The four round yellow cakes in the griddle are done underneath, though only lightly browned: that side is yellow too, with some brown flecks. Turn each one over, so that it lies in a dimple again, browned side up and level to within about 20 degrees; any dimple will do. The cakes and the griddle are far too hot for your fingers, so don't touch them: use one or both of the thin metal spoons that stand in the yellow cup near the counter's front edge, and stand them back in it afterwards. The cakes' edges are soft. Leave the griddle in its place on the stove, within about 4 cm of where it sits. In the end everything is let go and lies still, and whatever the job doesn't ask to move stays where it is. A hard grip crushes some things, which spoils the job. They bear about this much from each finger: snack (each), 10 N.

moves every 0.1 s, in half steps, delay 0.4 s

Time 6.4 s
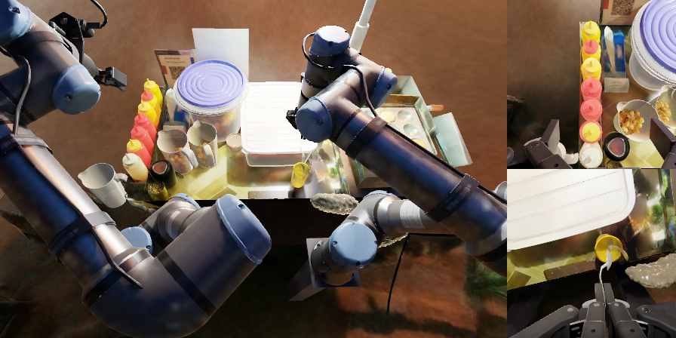C558 R538657377500600500598500479002 L399626391499587549600500503087

hold
hold
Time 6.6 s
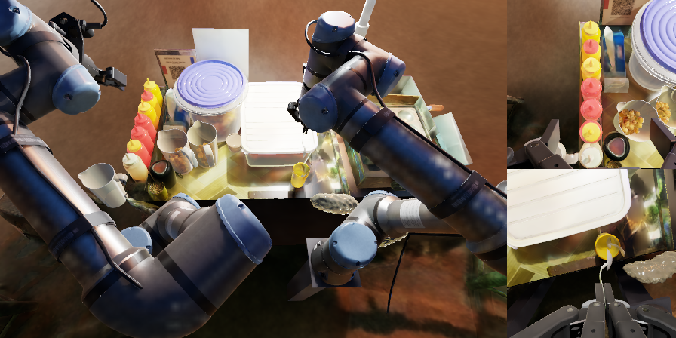C558 R538651377500600500598500479002 L399626391499587549600500503087

R509498502500502500498
R520498507500504502498
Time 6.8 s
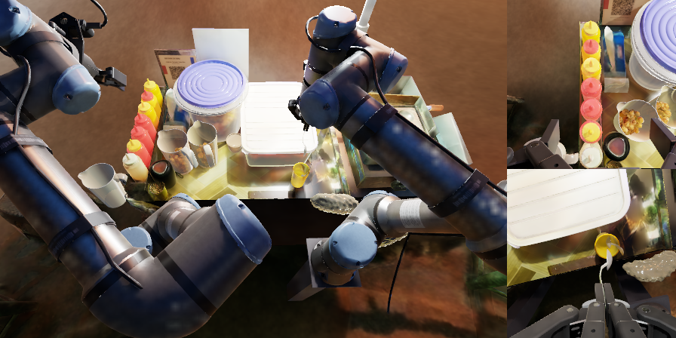C558 R538649377500600500598500479002 L399626391499587549600500503087

R548496518501512504498
R568494526503516508498
R597494543506522509498
R611494553506524511498
